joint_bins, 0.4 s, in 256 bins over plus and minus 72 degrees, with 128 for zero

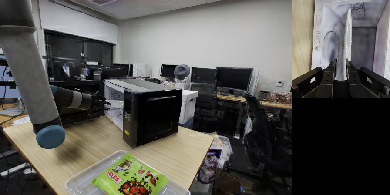R joints -194 -55 136 -240 -81 -93, 596 27 138, 94 -8 -34, 34 -3 94, 16. Camera 150 -577 371, 77 59 -23, 62 -78 6

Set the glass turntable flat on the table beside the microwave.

124 125 132 129 135 125 1
